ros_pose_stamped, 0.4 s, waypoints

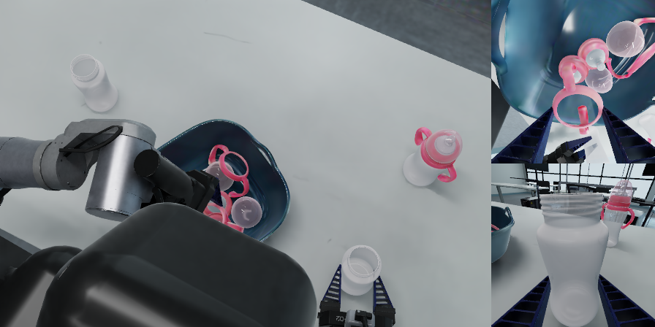R 278 -191 74, 93 32 -17, 34 -94 9, 60. L 238 82 125, 12 -26 -96, 99 -6 14, 64. Camera 90 -62 1037, 28 14 -95, 44 -90 0
right_pose: {position: {x: 0.2783, y: -0.1912, z: 0.0737}, orientation: {x: -0.748, y: -0.159, z: -0.639, w: 0.076}}
right_gripper: {position: 0.0596}
left_pose: {position: {x: 0.2378, y: 0.0815, z: 0.1254}, orientation: {x: 0.728, y: 0.670, z: -0.045, w: 0.139}}
left_gripper: {position: 0.0640}

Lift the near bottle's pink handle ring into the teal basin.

right_pose: {position: {x: 0.2777, y: -0.1945, z: 0.0648}, orientation: {x: -0.743, y: -0.120, z: -0.652, w: 0.089}}
right_gripper: {position: 0.0195}
left_pose: {position: {x: 0.2355, y: 0.0808, z: 0.1109}, orientation: {x: 0.735, y: 0.669, z: -0.015, w: 0.114}}
left_gripper: {position: 0.0235}
